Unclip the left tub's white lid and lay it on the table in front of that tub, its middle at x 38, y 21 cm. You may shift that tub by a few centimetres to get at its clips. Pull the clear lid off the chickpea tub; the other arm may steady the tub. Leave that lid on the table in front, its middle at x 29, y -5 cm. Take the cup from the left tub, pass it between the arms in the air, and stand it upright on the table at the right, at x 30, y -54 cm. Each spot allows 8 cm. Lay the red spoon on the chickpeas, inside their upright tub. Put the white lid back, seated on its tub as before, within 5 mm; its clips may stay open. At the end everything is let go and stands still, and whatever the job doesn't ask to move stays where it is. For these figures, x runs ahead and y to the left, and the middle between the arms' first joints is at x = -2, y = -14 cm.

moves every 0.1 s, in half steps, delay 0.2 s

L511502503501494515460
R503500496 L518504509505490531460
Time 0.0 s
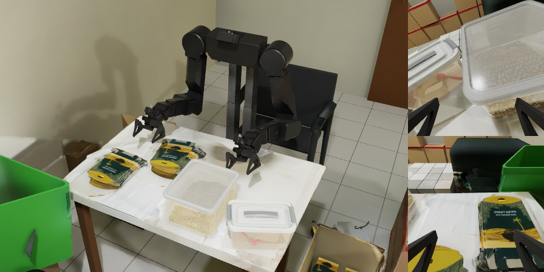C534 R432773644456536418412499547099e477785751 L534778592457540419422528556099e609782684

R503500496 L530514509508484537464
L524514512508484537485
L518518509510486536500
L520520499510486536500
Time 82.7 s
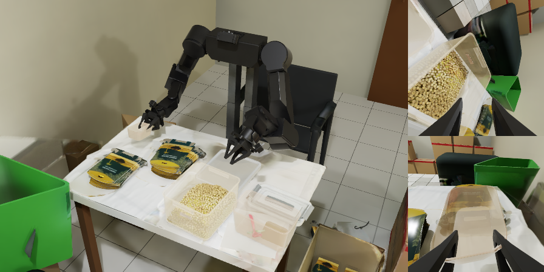C534 R424786683446523419416495555045e458760795 L526750572440556443444420480037e595765636

R469552544507500483500 L533524460514478504500
R459558555510500485500 L543524453514476504500
R463558546509502495500 L545520449514476504500
R471556535507502501500 L547516444514474504500
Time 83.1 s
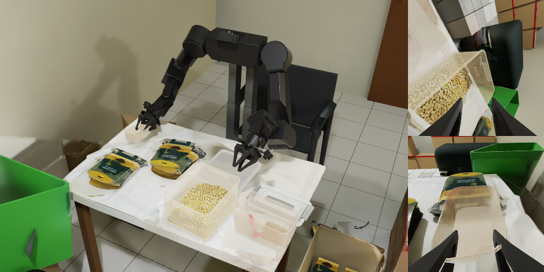C534 R420793690450530419415502553045e456755799 L534754565447559439449421467037e594766637

R483554527 L540510447512476505500
R484556526 L538516448512474505500e464498492
R485560524 L540526447514472504500e456500494
R486556521 L523526458514480509500
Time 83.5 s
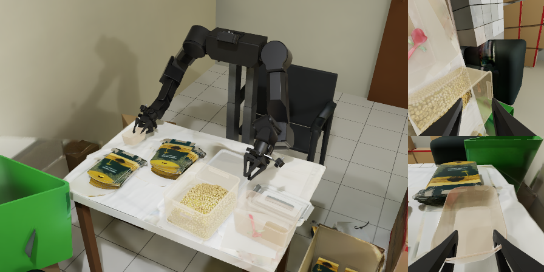C534 R415801694449530419415500553045e455753800 L544757555458563434458423453037e591766636

R491536514e509510495 L520538460515488499500
R496512502e510510497 L522550459516494492500
R498502496 L524556456517496489500
R496500497 L521538471512496493500
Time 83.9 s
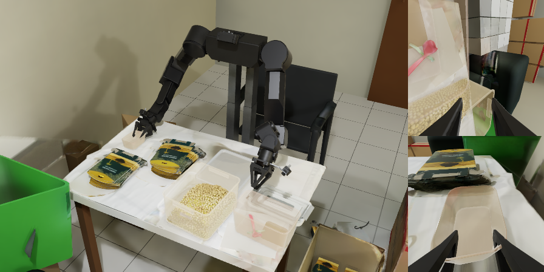C534 R415808697449532420415500553045e455753800 L547765549463569437464427442037e586765635

R494500497 L523530474510498493500
R494500497 L518524475507498492500
R496500497 L518528475510498493500e490486485
L514522479508500494500e489490488
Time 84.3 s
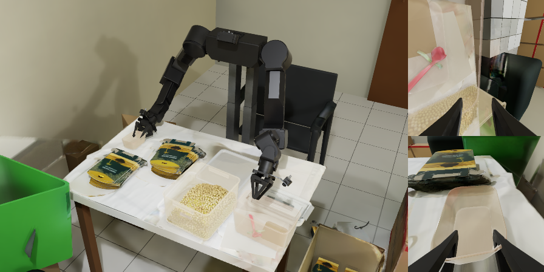C534 R414808697449532420416500554045e456754800 L550773545467575442462434436037e586764633

L505520484506498499500
L494516489506500499500
L494514492
L494510489504500498500
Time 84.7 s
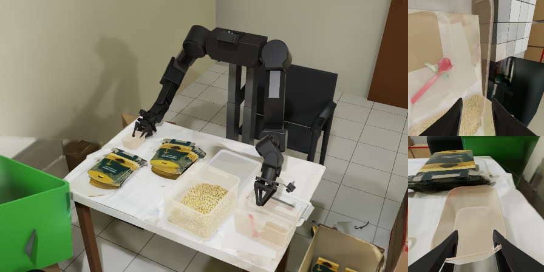C534 R414808697449532420416500554045e456754800 L553778542470578445459438433037e585762631

L496510488
L496510488504502498500
L495506494
L495500496
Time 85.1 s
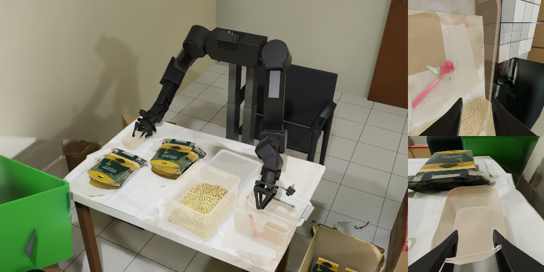C534 R414808697449532420416500554045e456754800 L553780541472580447458440432037e585762631

L497496495
L497496495
L497496495
L498494496
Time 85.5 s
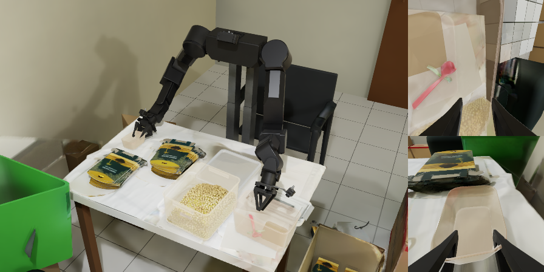C534 R414808697449532420416500554045e456754800 L553781540472580447458440432037e584761630

L498496496
hold
hold
hold
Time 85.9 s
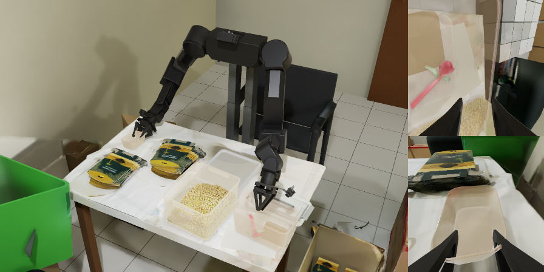C534 R414808697449532420416500554045e456754800 L552780540471580447458440432037e584761630

hold
hold
R500500500500500500540 L504524495509500495500
R500500500500500500540 L507550492517500489500
R500500500500500500540 L508568494524500485500
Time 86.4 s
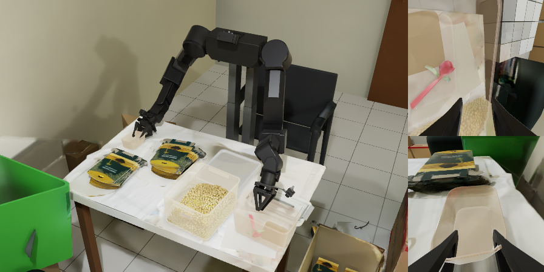C534 R414808697449532420416500554055e456754800 L552781540472581449458441431037e583760629

R500502500500500500525 L513574495525498482500
R500500500500500500512 L517574498523498483500
L516572501522498486500
R507474514 L512564505515500490500
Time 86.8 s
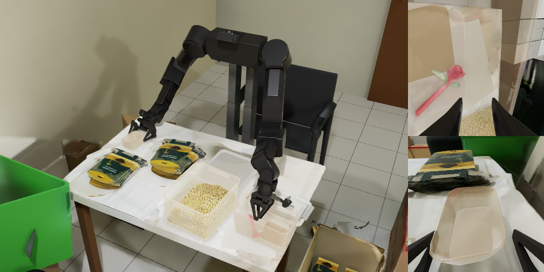C534 R414808697449532420416500554098e456754800 L552794538479590461453456424037e581755625

R515450528 L506556508511500494500
R525432534 L505548506507498496500
R528452528 L503534505506498499500
R517452520 L496514505
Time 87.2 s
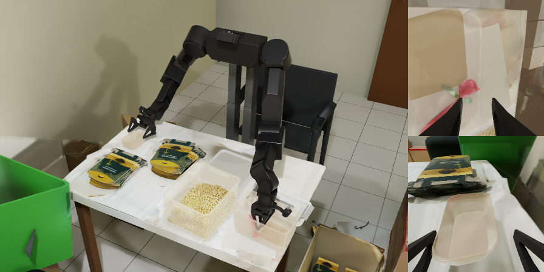C534 R415802701447531421417500555099e457751803 L555804538486593467450464421037e580752623

R513452516 L492504502
R515458519 L492500502
R516468517 L492502502
R514472513 L492502502
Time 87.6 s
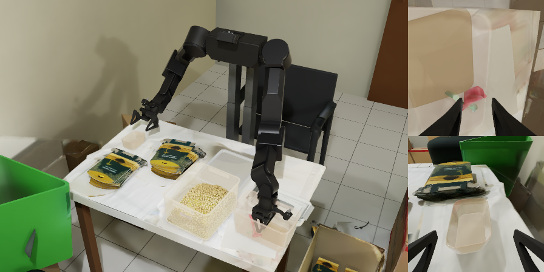C534 R417795704447531421417500555099e459746808 L555806538486594468450466421037e580752622

R512476510 L492502502
R512478510 L493502504
R509478509 L495500503
R510480511
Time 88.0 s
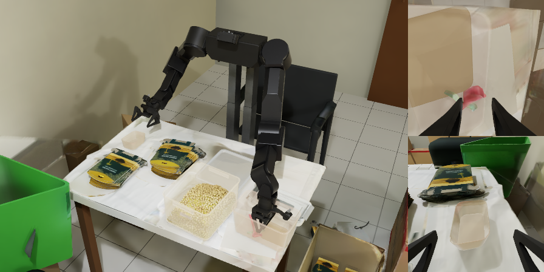C534 R418791706447531421417500555099e460743811 L554806539485594468450465420037e580752622

R512480510
R511484508
R508490503
R507494501
